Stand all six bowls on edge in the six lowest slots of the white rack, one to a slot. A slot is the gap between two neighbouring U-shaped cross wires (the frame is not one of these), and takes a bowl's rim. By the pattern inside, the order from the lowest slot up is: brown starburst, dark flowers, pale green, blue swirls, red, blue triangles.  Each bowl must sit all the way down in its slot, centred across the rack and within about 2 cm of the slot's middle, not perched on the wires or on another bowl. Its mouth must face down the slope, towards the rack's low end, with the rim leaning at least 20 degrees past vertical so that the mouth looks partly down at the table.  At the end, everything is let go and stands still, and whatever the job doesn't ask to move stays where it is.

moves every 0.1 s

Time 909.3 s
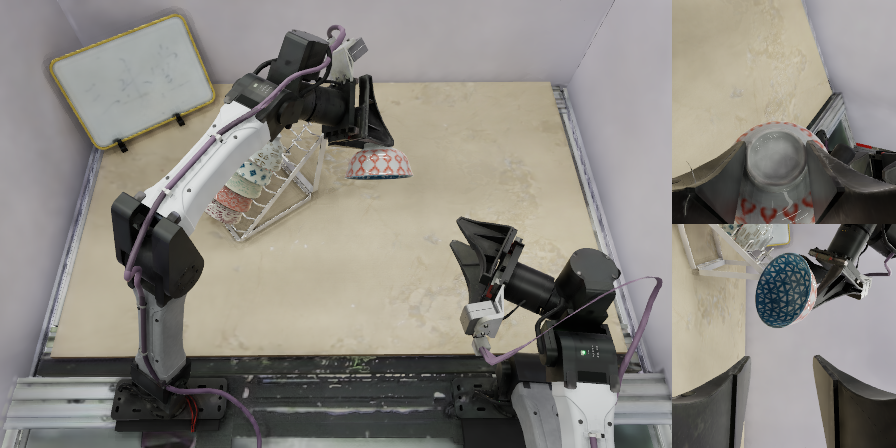C561 R546671340414510550500402519050 L520671385580553526559431458047

L469498514515498509490
L464494516517497510490
L462492518519497510490
L469497514516497510490
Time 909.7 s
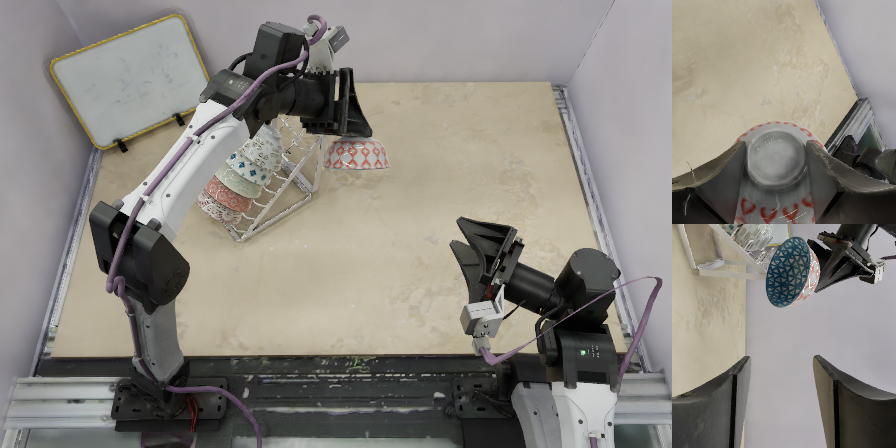C561 R546671340414510550500402519050 L510667389577553536564443449047

L465495516517496511490
L463493518519495511490
L470497517515496510490
L465496520517495511490
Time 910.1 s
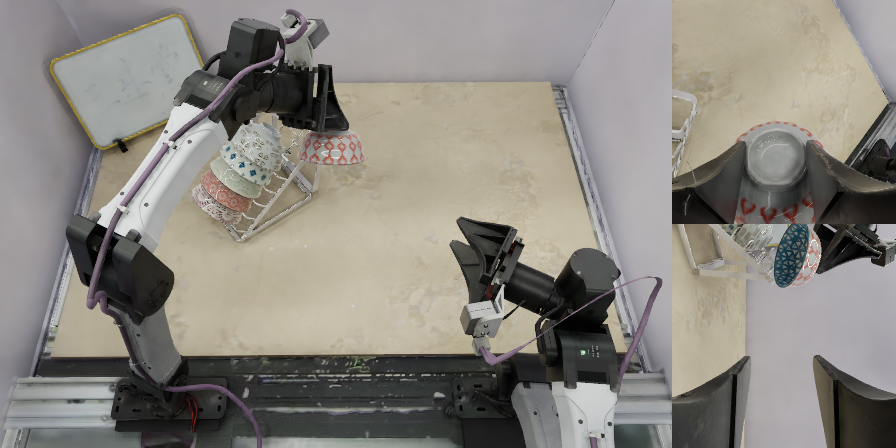C561 R546671340414510550500402519050 L500664391572553546569456443047

L463493525520494512490
L470496522517495510490
L466494525518494512490
L464492528520494512490
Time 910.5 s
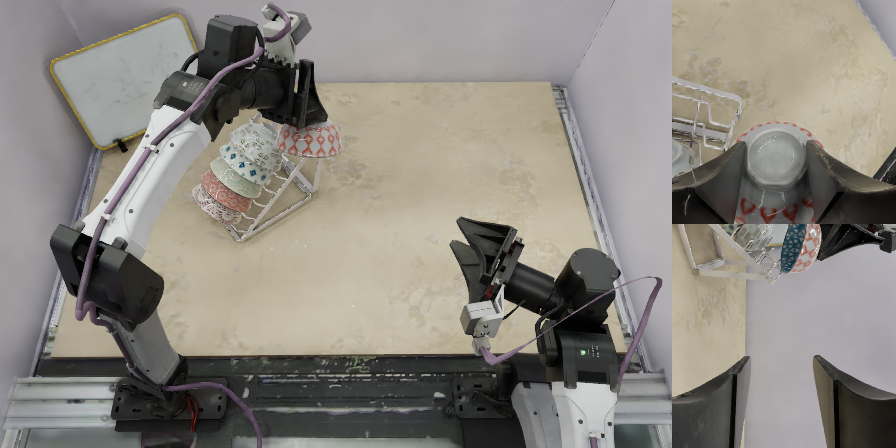C561 R546671340414510550500402519050 L491662395566552555574470440047

L470495525517494511490
L465496527518493512490
L463493530519493514490
L468494527517494512490
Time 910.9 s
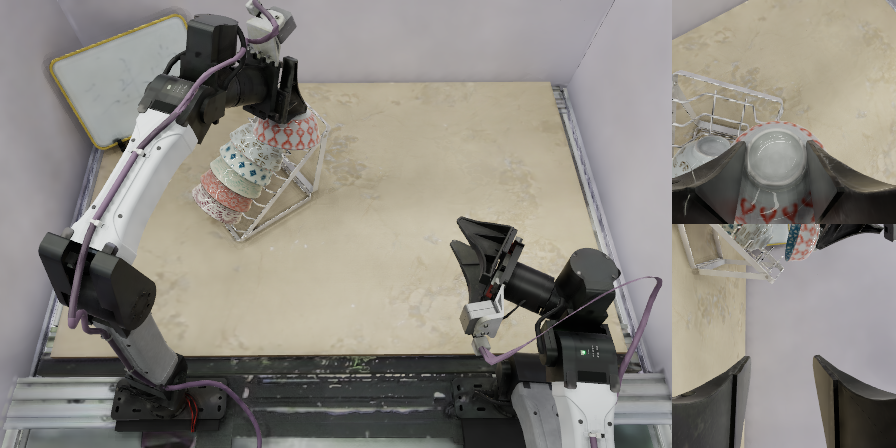C561 R546671340414510550500402519050 L482661400559550564578485440047

L466495529517493513490
L469497527516494512490
L471497526515494512490
L475497524513494510490
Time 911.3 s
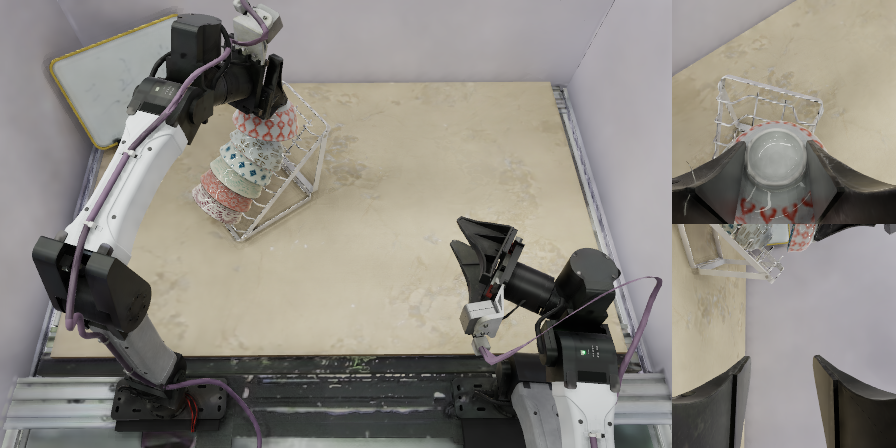C561 R546671340414510550500402519050 L474661405552548571581499441047

L481500520511495508490
L486504516509496506490
L490506513507496504490
L491505513507496503490
